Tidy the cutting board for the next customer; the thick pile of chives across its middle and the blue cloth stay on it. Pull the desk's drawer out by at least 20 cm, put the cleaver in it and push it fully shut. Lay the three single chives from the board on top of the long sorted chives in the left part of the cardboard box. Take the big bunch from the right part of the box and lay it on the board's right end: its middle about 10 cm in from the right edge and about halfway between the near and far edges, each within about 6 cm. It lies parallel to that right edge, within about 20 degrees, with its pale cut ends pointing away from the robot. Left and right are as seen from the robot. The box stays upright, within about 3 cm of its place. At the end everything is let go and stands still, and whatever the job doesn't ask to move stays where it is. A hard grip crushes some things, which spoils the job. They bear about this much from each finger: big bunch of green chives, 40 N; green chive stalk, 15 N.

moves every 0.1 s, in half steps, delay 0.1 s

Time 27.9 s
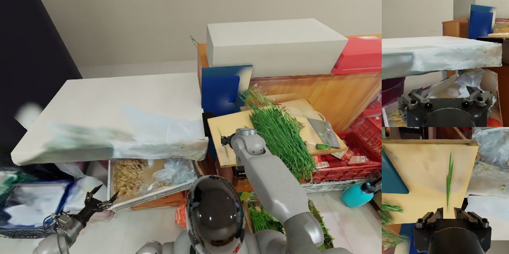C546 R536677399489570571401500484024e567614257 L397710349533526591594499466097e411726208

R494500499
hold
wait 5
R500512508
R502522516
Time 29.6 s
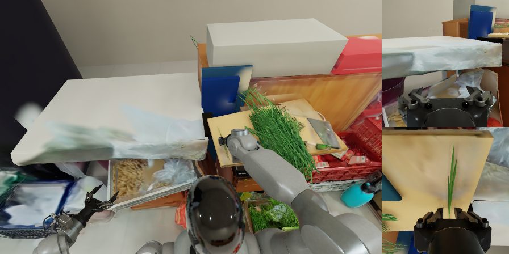C546 R535687406490570571401501485024e580612272 L397710349533526591594499466097e411726208

hold
hold
R500502500500500500483
R500504500500500500483
R500506500500500500489e549508523
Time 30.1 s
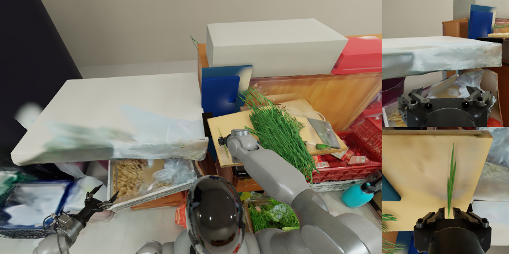C546 R535687406490570571401501485012e581612273 L397710349533526591594499466097e411726208

R500506500e561510531
R493494497
R495482495
R498468499500500502507e535510510
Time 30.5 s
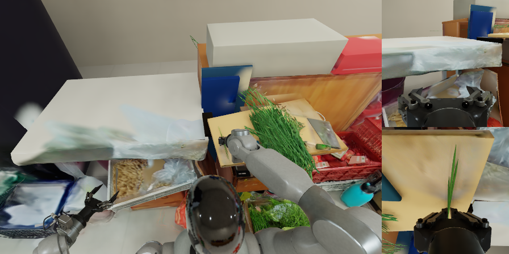C546 R535687406490570570401501485006e588613276 L397710349533526591594499466097e411726208

R499458502e543512515
R492472502
R496488501
hold
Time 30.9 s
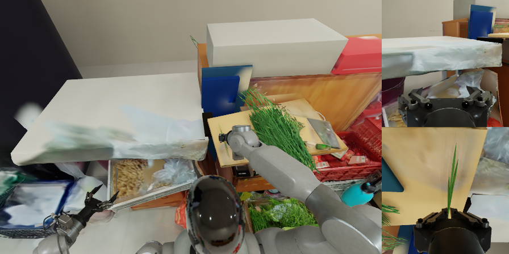C546 R535681406489570571401500485006e593615277 L397710349533526591594499466097e411726208

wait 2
R502490500503488497500
R501482498505476495500
R500476484511464495500
R501470471519456495500
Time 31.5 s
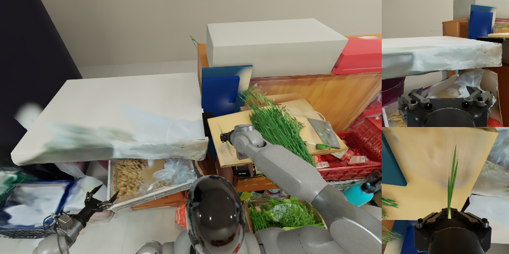C546 R535679406483568572404505473006e601618277 L397710349533526591594499466097e411726208

R503480444518456500500
R502488423517458502500
R505498400512458507500
R509506383509458510500
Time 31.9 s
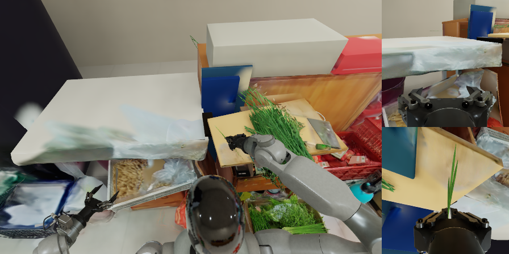C546 R536674393462558572418514445006e625635271 L397710349533526591594499466097e411726208

R514514375503464514500e594652439
R512520370498468517500e533612389
R528536376491474514500
R540548384487480513500
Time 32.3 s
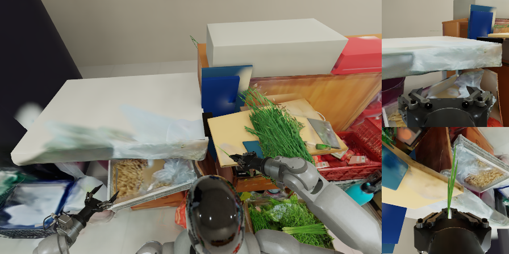C546 R539676366439552560435509425006e640662255 L397710349533526591594499466097e411726208

R545554388483486514500e450568360
R551560393478490513500e431558364
R562570405474498512500
R563574411475500514500
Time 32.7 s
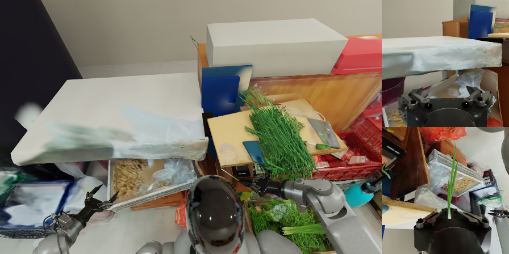C546 R547688342428553544445494417006e632677229 L397710349533526591594499466097e411726208

R562584424473502515500e408526407
R565592435472506513500e393482414
R570602450471514509500
R569606463473518508500
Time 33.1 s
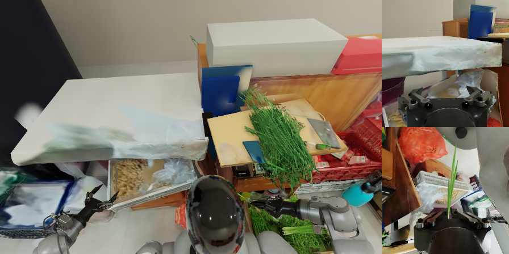C546 R561706326425556535445475420006e616681213 L397710349533526591594499466097e411726208

R562610475477520507500e434428481
R560610486481522507500e451408499
R564620493480526501500
R558618503485526499500
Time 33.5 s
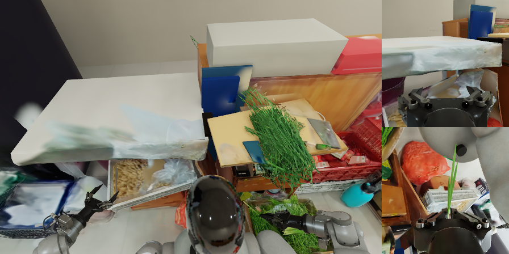C546 R574730322428560536436463433006e606671209 L397710349533526591594499466097e411726208

R550618511489526496500e517474521
R545620516491526496500e527470528
R541624515492526494500
R538624520494528491500
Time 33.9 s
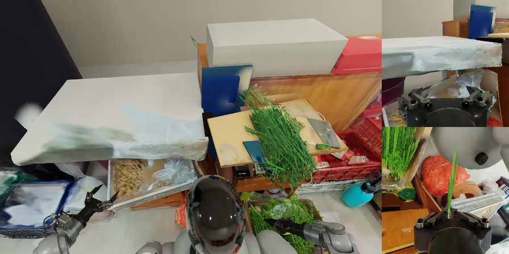C546 R586755326440566545422463449006e610667213 L397710349533526591594499466097e411726208

R529622526497528488500e549508532
R523624527501526487500e559508541
R513626522501524485500
R512624524500524484500
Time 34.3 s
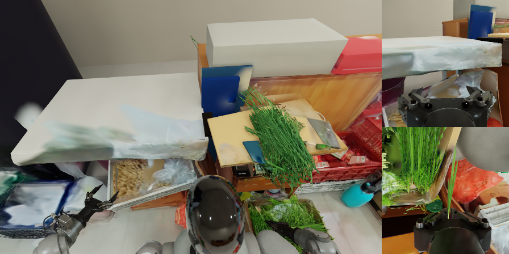C546 R595781332460572556409474467006e620671219 L397710349533526591594499466097e411726208

R504618526502522483500e581552565
R501616522502518481500e593554587
R492614510493508479500
R490604511490504476500
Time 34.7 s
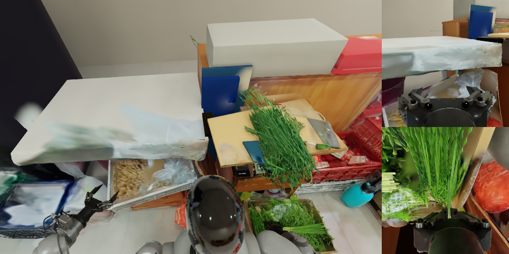C546 R600805339482576563402491483006e635682231 L397710349533526591594499466097e411726208

R487578505492498485500
R483562496493494496500e546524590
R499550496e537512580
R495544495
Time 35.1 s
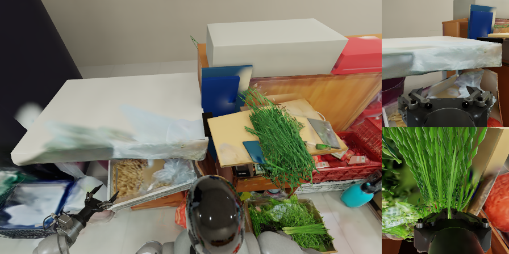C546 R599820340491580560401500484006e646692247 L397710349533526591594499466097e411726208

R499526496
R499510496
hold
hold
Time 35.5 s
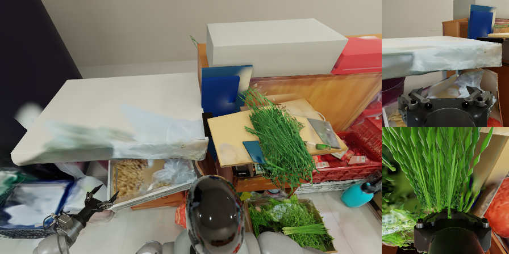C546 R598824340490580559401500483006e648694254 L397710349533526591594499466097e411726208

hold
R502494500500500500540
R502488500500500500540
R500482500500502500539
R500480500500502500520
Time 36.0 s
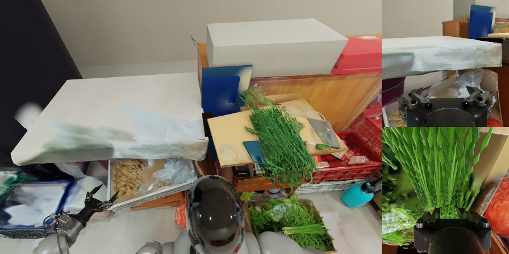C546 R598823340490581558402501483041e648693252 L397710349533526591594499466097e411726208

R503478503501506504509
R507476504500512508500
R527456518500526518500
R543438533502536526500e468470442
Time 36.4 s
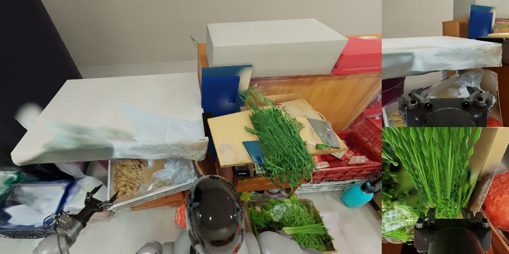C546 R599818340490580558401494490055e645691247 L397710349533526591594499466097e411726208

R566422552505546530500e466474442
R574416562505550532500
R579416565509552531500
R577420564510552533500
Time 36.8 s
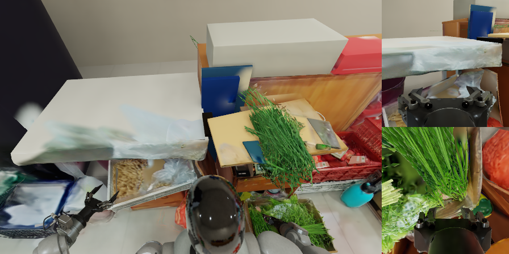C546 R610804350491577563407470523055e639688235 L397710349533526591594499466097e411726208

R573426555508552535500e481506474
R572424553510552533500e488504482
R569426547508550533500
R568422545508550535500
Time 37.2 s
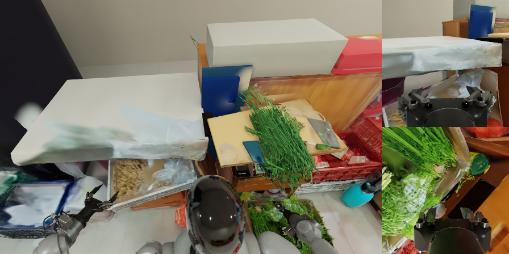C546 R623789361496572569435446553055e635691229 L397710349533526591594499466097e411726208

R572416543508550535500
R573412540508550535500e497510495
R577406539508548535500e502504501
R581406538506546535500
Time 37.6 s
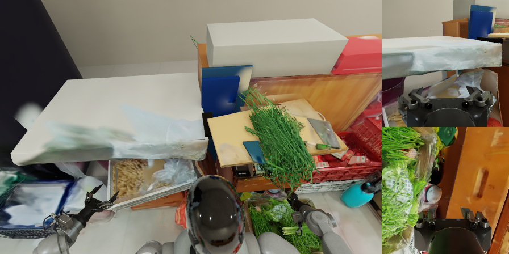C546 R636773369501569572477430567055e634696227 L397710349533526591594499466097e411726208

R578408541508544533500
R573414540507538531500
R549442534506526523500e521500526
R534466529504518516500e518492524
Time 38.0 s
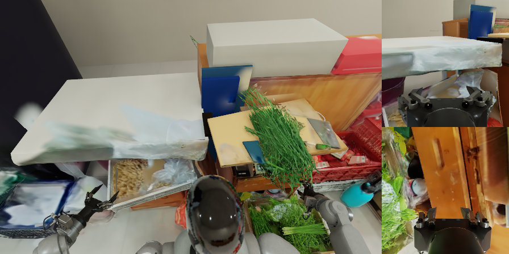C546 R650756376506568573515427566055e636700230 L397710349533526591594499466097e411726208

R514488515499508506500
R508494506
hold
hold
